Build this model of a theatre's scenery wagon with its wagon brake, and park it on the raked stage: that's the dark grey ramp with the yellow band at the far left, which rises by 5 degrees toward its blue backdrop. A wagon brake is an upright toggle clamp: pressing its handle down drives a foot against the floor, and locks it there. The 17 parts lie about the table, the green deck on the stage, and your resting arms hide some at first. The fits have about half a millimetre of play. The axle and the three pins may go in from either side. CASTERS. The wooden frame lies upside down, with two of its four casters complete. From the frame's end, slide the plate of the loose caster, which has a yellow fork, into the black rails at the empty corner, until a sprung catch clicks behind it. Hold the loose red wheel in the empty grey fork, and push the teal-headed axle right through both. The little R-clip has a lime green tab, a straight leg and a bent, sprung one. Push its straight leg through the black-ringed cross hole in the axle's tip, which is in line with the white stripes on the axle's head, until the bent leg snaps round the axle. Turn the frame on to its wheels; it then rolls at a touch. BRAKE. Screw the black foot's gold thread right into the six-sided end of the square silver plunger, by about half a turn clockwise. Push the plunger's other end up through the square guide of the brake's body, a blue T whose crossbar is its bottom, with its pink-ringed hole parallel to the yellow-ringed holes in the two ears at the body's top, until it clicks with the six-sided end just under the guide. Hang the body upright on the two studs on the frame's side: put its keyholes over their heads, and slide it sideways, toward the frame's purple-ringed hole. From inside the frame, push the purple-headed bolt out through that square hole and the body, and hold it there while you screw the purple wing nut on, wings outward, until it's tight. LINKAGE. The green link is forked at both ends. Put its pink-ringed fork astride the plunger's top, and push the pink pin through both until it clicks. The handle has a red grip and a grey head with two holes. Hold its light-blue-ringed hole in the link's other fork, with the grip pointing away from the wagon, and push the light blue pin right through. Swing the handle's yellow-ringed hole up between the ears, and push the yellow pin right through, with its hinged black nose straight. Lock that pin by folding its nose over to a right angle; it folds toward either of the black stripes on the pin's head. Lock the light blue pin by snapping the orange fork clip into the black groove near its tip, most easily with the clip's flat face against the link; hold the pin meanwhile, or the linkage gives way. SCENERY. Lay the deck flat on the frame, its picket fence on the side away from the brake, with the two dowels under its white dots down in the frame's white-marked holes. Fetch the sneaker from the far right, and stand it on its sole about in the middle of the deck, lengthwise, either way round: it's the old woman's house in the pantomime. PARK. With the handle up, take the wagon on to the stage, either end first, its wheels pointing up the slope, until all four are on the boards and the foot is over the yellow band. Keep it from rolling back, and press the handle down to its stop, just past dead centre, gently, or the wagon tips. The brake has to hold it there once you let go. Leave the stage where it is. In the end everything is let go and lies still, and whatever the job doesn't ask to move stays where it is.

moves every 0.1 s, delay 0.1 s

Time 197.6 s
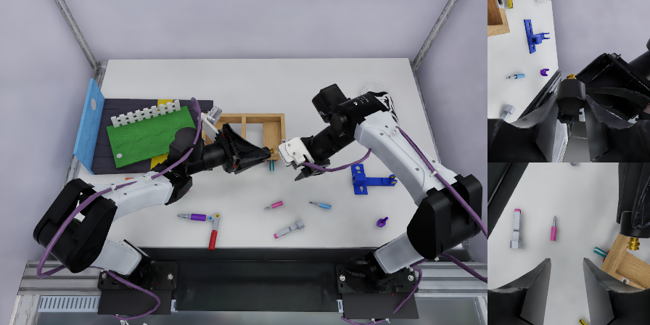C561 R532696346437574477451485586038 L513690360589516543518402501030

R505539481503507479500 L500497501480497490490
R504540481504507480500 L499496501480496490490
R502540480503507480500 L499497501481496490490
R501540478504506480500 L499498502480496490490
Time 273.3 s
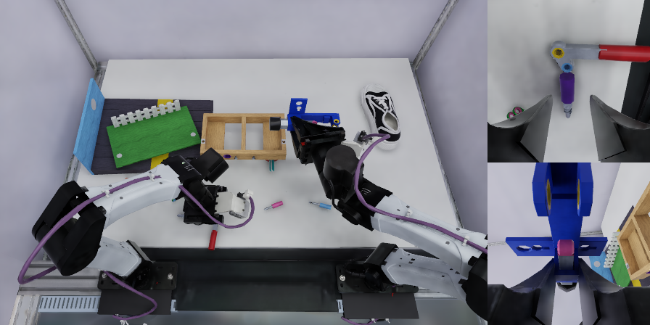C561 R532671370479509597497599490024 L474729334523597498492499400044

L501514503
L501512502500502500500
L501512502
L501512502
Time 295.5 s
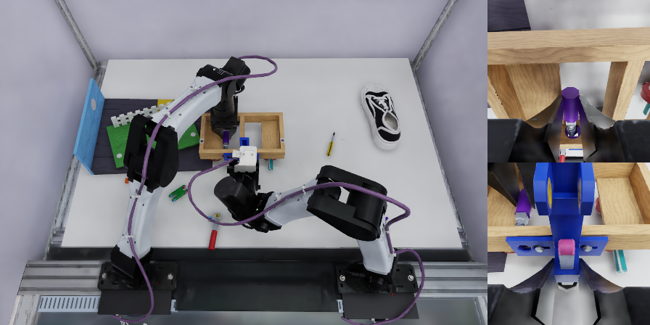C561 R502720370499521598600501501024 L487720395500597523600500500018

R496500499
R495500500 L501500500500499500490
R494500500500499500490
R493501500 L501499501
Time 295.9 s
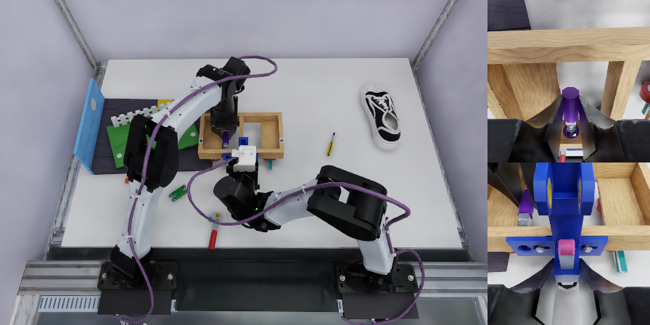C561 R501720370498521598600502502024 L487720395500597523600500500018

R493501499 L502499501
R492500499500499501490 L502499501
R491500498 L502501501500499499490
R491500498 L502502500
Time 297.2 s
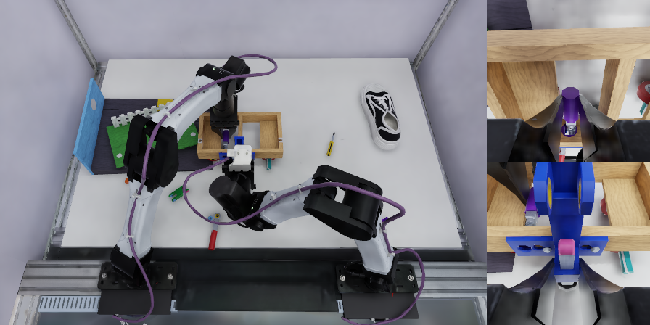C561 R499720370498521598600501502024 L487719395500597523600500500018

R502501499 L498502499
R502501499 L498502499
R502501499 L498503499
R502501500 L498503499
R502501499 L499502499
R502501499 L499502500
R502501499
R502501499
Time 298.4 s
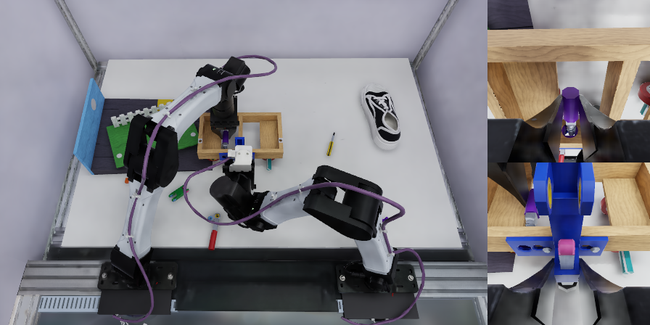C561 R499720370497521598600502502024 L487719395499597523600500501018

hold
hold
L499500499
hold
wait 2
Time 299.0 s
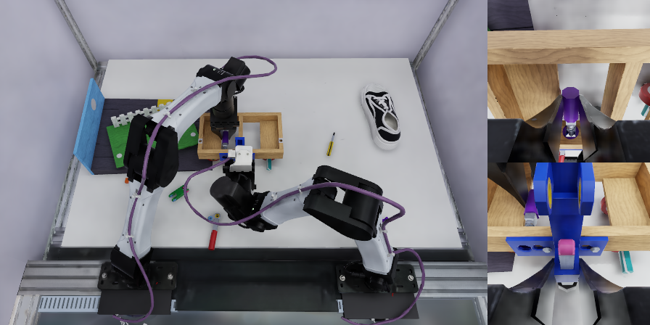C561 R499721370497521598600502502024 L487720395499597523600501501018

L500498500
L500498500
L500498500
L500498500
L500498500
L500498500
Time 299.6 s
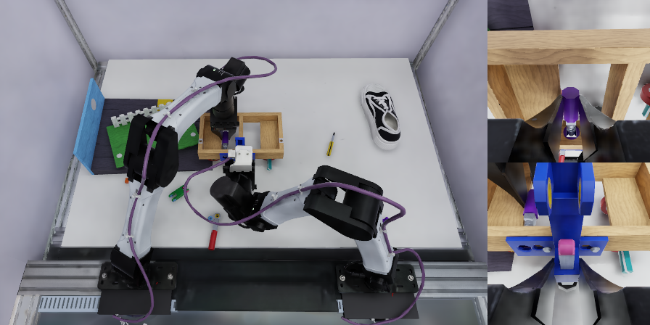C561 R499721370497521598600501502024 L487720395499597523600501501018

L500498500
L500498500
L500498500
L500498500
L500498500
L500498500
L500498500
L500498500
L500498500
L500498500
L500498500
L500498500
L500498500
L500498500
L500498500
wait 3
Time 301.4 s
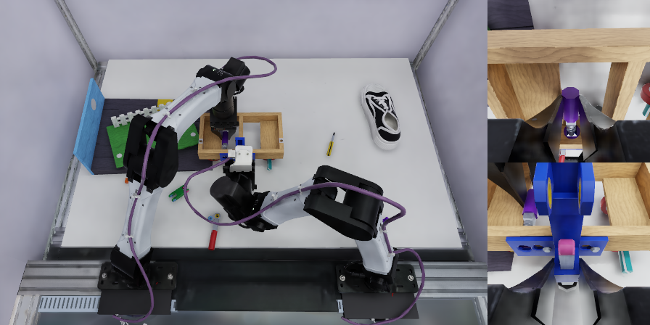C561 R499721370497521598600501502024 L487720395499597523600501501018

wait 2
L500500499
L500500498
L500500497
L500500497
L501500497
L502500497
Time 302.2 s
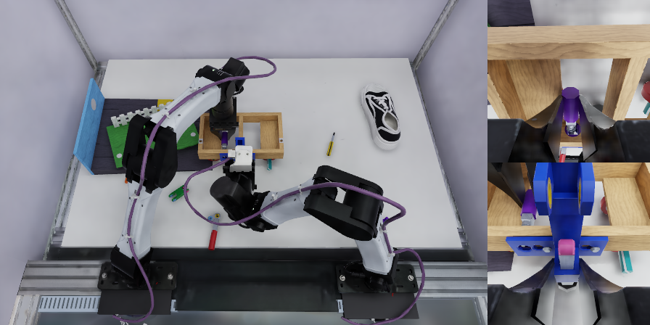C561 R499721370497521598600501502024 L486719394499597523600501501018

L502500496
L502501495
L502501492
L502501490
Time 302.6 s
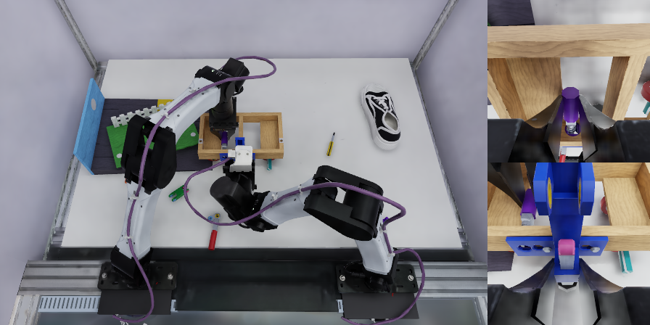C561 R499721370497521598600501503024 L486719394499597524600500501018

L502502487
L502502485497500500490
L501503483496500500490
L502504482495500500490
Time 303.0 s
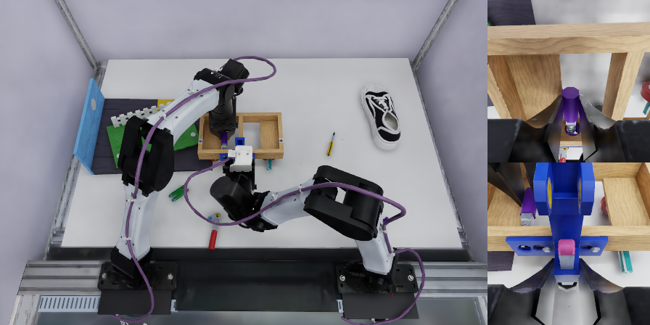C561 R499721370497521598600501503024 L486719394500596528600500501018

L502504481494500500490
L502505479494500500490
L501505478493500501490
L501506476493500501490
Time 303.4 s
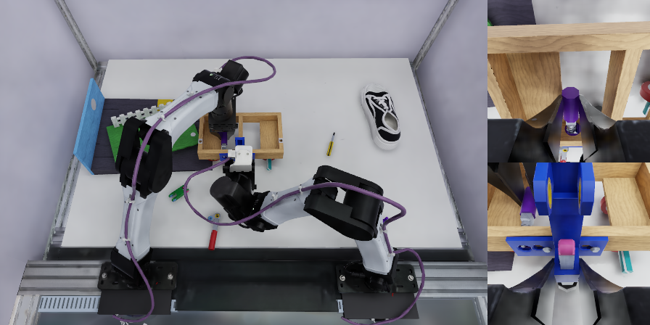C561 R499721370497521598600501503024 L486718394500595530600500501018

L500500500500500500490
hold
hold
L501501497
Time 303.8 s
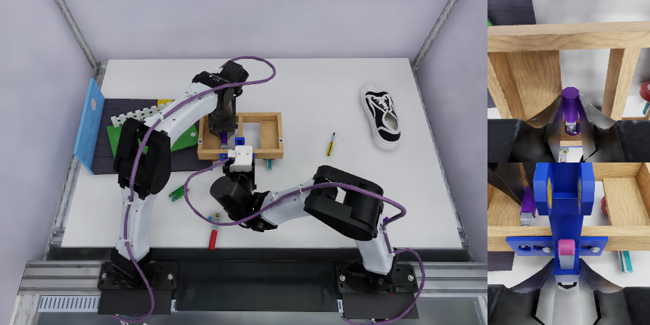C561 R499721370497521598600501503024 L486718394500595531600500500018

L501502499496500500490
L502504500494499500490
L502505501491499501490
L503510502490499501490
L503509502491499500490
L503507501494499499490
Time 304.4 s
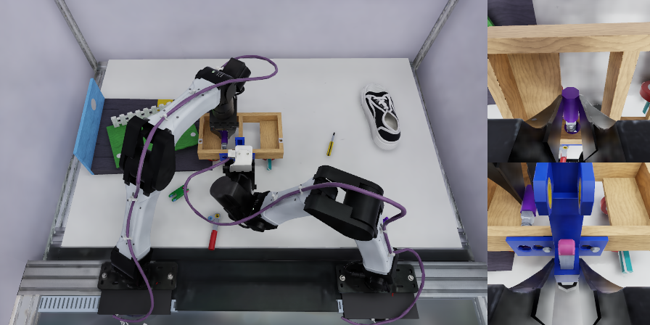C561 R499721370497521598600501503024 L487718394498596527600502500018

L502506500496499499490
L502505500497499499490
L502505500497499499490
L501505500497499499490
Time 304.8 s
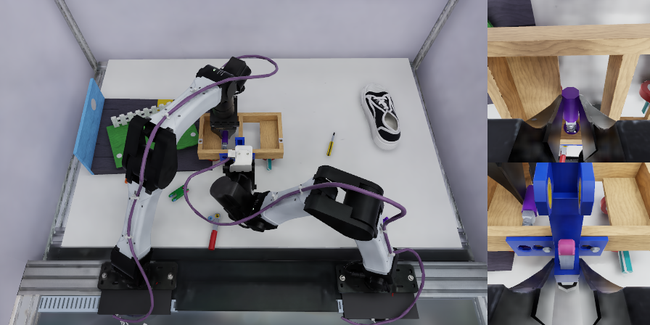C561 R499721370497521598600501503024 L487718394498597525600502501018

L501505500497499499490
L502505500
L502504500
L501504500
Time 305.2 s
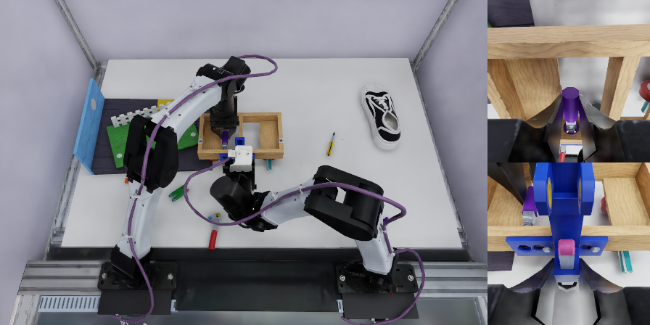C561 R499721370497521598600501503024 L487719394499597522600501501018

L500503500
L499503500
L499503501
L499503501
L499503500
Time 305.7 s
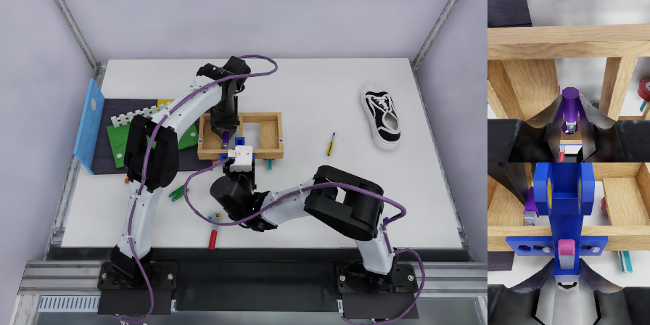C561 R499721370497521598600501503024 L487719394500598522600500501018

L499502501
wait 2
L499501500499500500490
L499502499498499500490
L499501499
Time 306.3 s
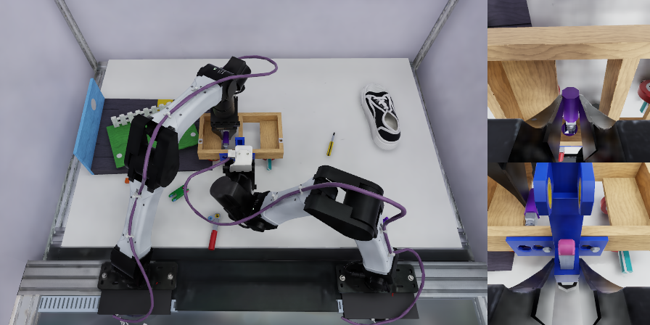C561 R499721370497521598600501503024 L487719394499598522600501501018

hold
L498498500
L499498499
L499498499
L499498500
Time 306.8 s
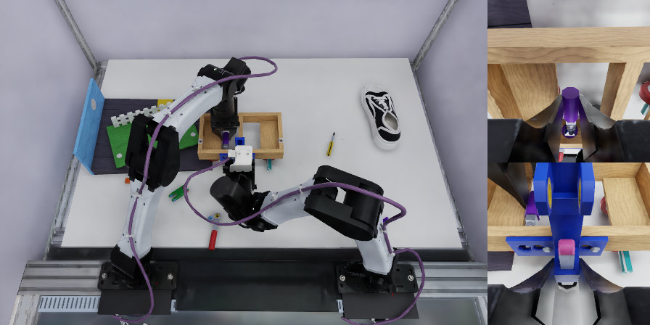C561 R499721370497521598600501503024 L487720394499598521600501502018

L499498500
hold
hold
hold
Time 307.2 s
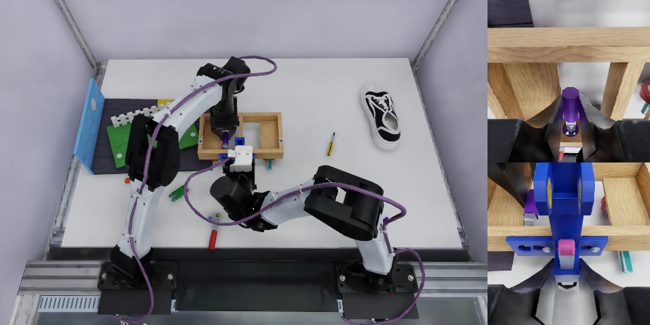C561 R499721370497521598600501503024 L487720394499598520600501502018

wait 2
L500499499
L500499498
L500499498
L501499497
L501499496
L500499495
L500499493
L500499491
L501498490
L500500500
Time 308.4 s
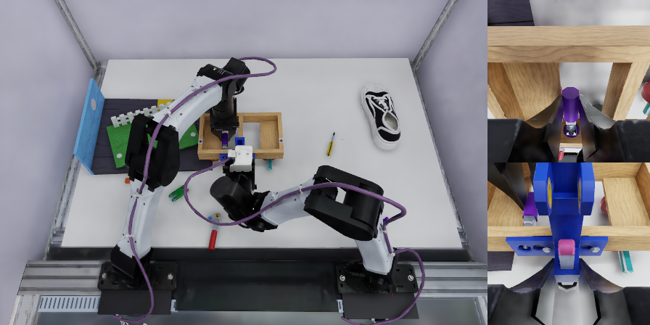C561 R499721370497521598600501503024 L486720394498598520600501503018

L500500500
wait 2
L502499501
L502498502501501500490
L502497504
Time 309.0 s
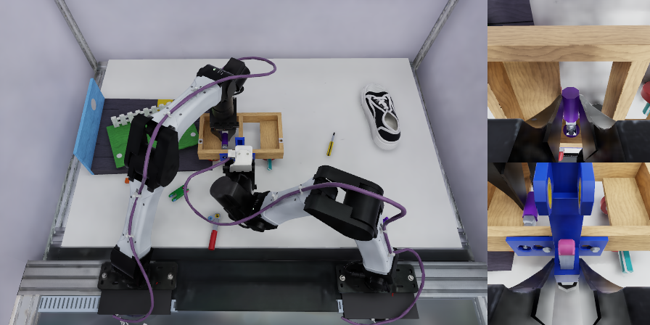C561 R499721370497521598600501503024 L486720394499598520600501503018

L502497505502502500490
L502498503
hold
hold
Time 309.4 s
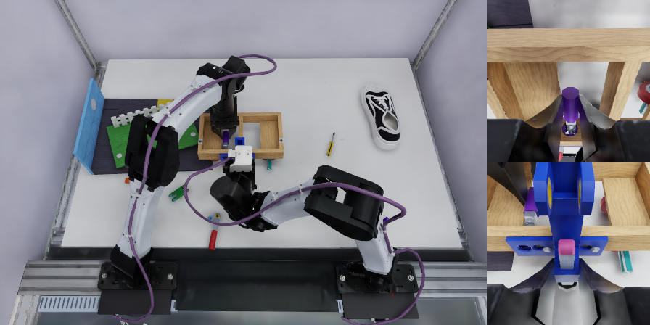C561 R499721370497521598600501503024 L487719395499598521600500503018

hold
hold
hold
hold
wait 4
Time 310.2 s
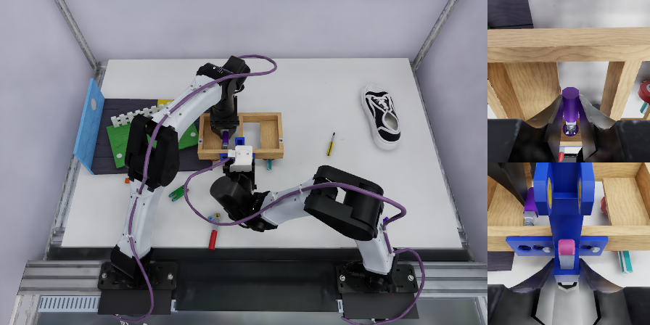C561 R499721370497521598600501503024 L487719395499598521600500502018

hold
hold
hold
hold
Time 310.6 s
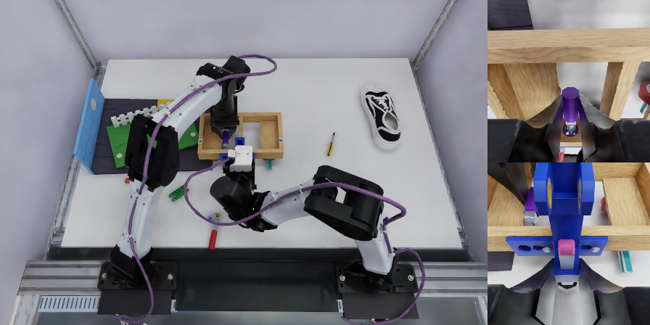C561 R499720370497521598600501503024 L487719395499598522600500501018

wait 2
L499501499
L499501498
L499501497
L499501496
L498501496
L499499497
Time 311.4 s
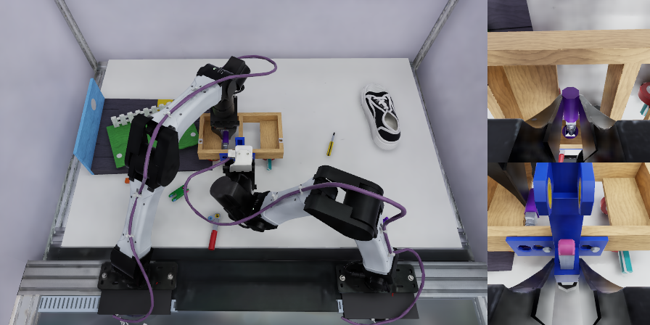C561 R499720370497521598600501503024 L487720395499598522600500501018

L499498498
L499498498
L498498498
L498498498
L499498498
L499498498
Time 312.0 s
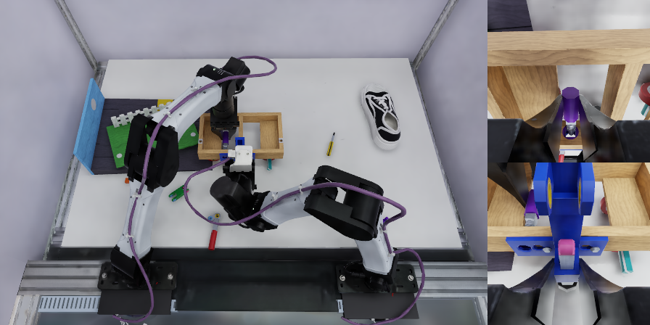C561 R499720370497521598600501503024 L487720395500598522600500501018

L499498498
L498498498
L499498498
L499498498
L499498499
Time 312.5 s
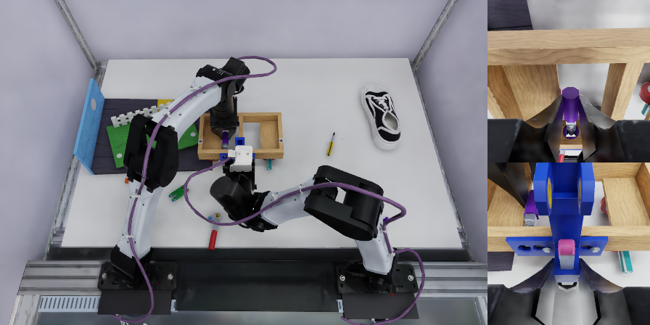C561 R499720370497521598600501503024 L487720395500598522600500501018

L499498499
L499498499
L499498499
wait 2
L501498501
L501498501
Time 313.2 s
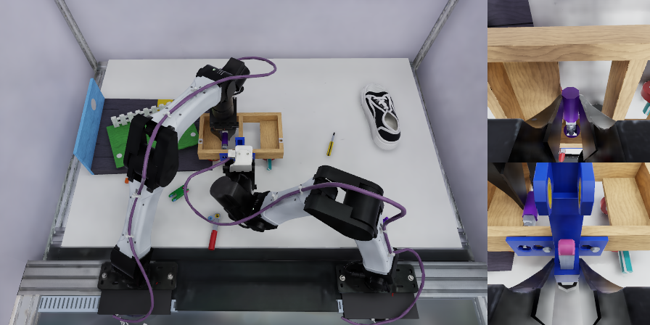C561 R499720370497521598600501503024 L486720394499598521600501501018

L501498502
L501498502
L501498502
L501498502
L501498502
L501498502
L501497503
L501496504
L502496504
L502498503
hold
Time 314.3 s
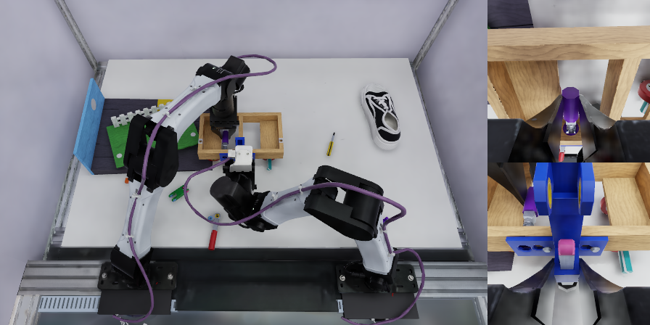C561 R499720370497521598600501503024 L487719395500598522600500501018

L500502501
L500502501
hold
L501502500
L501502500
L501503500
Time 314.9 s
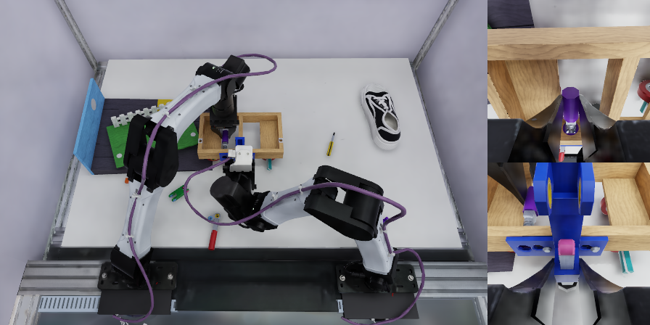C561 R499720370497521598600502503024 L487718395500597522600500501018

L500503500
L500503500
L500503500
L501502500
L501502500
L501502500
hold
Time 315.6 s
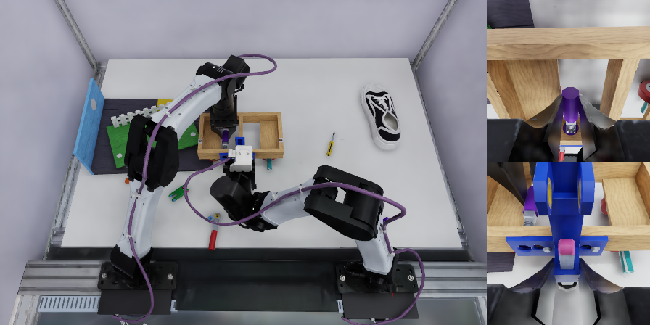C561 R499720370497521598600501502024 L487719395499598522600500501018

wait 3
L500502500
L500503500
L500503500
L500504500499500500490
L500504500
L500504500
L500503500
L500503500
L500503500
L500503500
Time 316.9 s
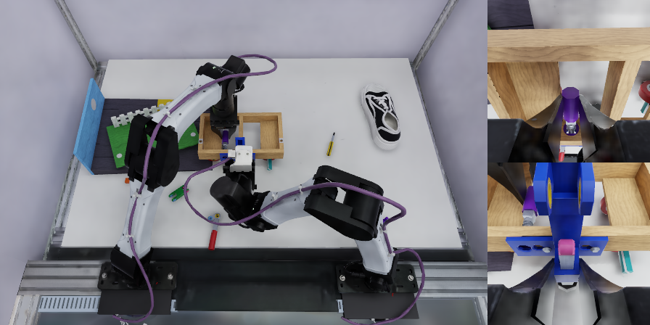C561 R499721370497521598600501502024 L487719395499598522600501501018

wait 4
L500500500
L500500499
L500500498
L500500497
L500500497
L499500496
L499500495
L499500494
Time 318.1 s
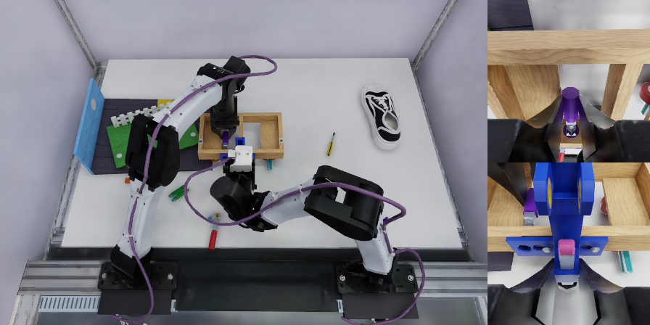C561 R499721370497521598600501502024 L487720395499598521600501501018

L498500492
L499498491
L499498489
L500500500
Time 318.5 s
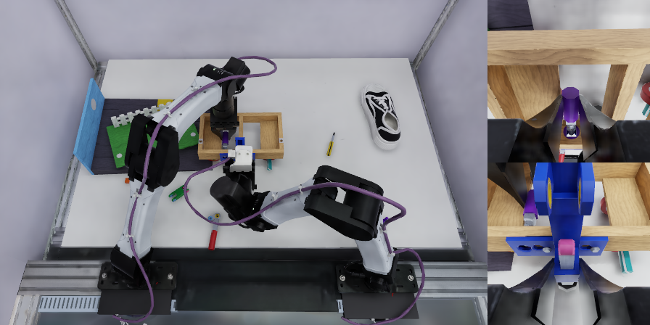C561 R499721370497521598600501503024 L487720395499598522600500501018

hold
hold
hold
L498500497
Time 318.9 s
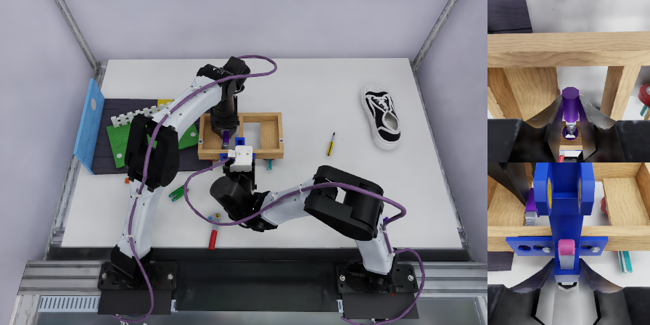C561 R499721370497521598600501503024 L487720395500597523600500501018

L499500497
L499500498
hold
hold
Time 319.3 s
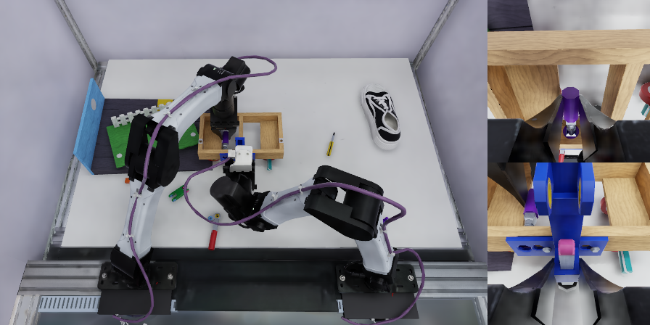C561 R499721370497521598600501503024 L487720395499598522600501501018

hold
hold
hold
L500499501
L500499502501499499490
L500499502
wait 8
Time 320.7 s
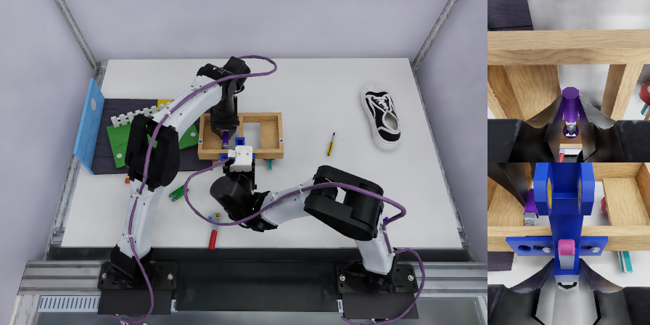C561 R499721370497521598600501503024 L487720395499598522600501502018

hold
hold
hold
hold
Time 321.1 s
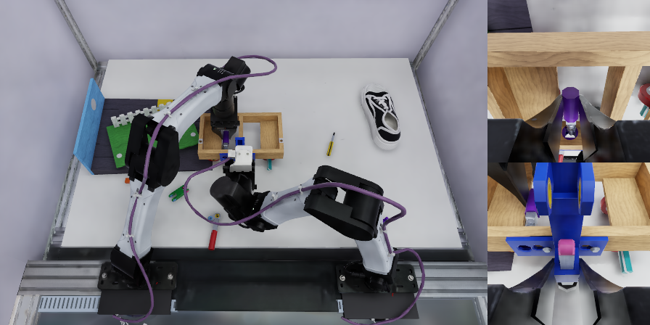C561 R499721370497521598600501503024 L487720395499598522600500502018

hold
L499499499
L499498498
L498498497
L498498496
L497498496499501500490
L497498497
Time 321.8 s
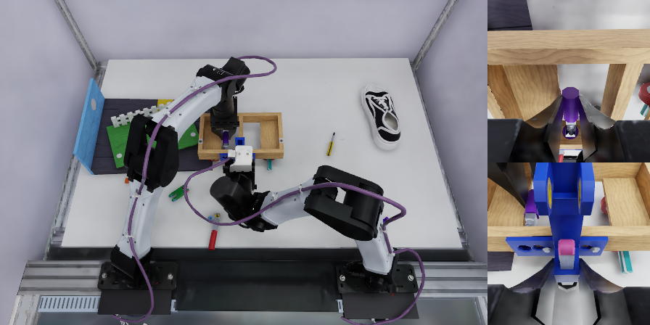C561 R499721370497521598600501503024 L487720395500598522600500502018

L498498498
L498498498
L498497499
L498498499
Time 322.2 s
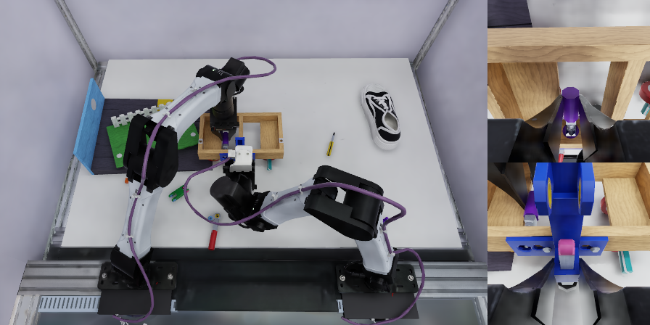C561 R499721370497521598600501503024 L487720394500598521600500501018

L498497499
L498498499
L498498499
L498498499
L498498499
L499498500
L499498500
L499498500
L499498500
L499498500
L500498501
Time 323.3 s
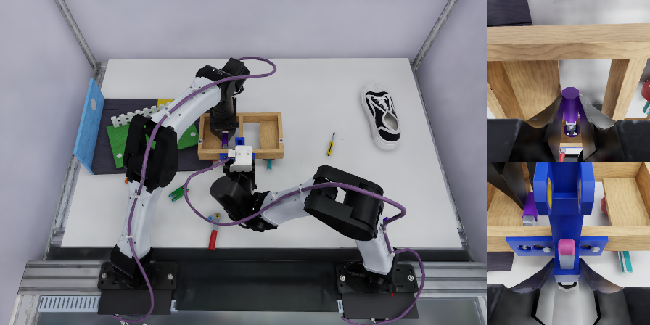C561 R499721370497521598600501503024 L486720394500598521600500501018

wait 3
L500499500
L500498499
L500498499
L500498498
L500499495
L500500494
L500502491499499501490
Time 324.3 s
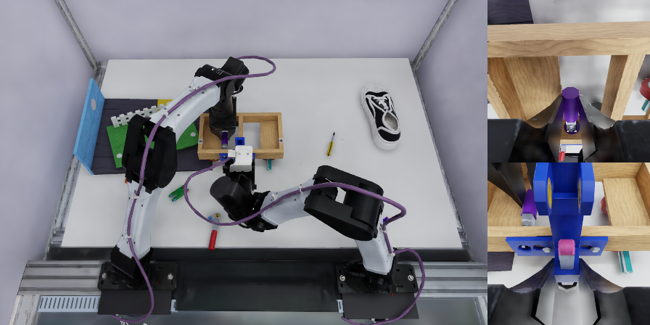C561 R499720370497521598600501503024 L486719394500598522600500501018

L501502490
L501502488
L500503486
L499503485497499501490
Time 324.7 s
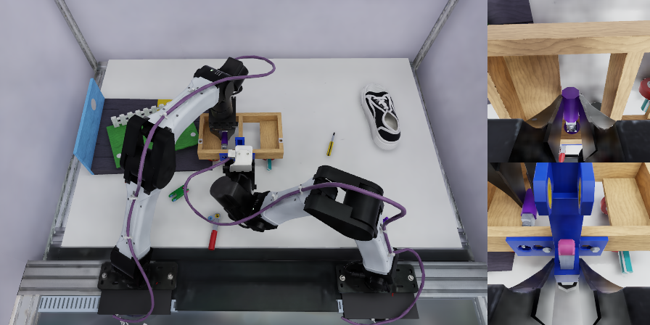C561 R499720370497521598600501503024 L486719394501597524600499501018

L500503483496499502490
L500504483496499502490
L500504482496499502490
L500504481496500502490
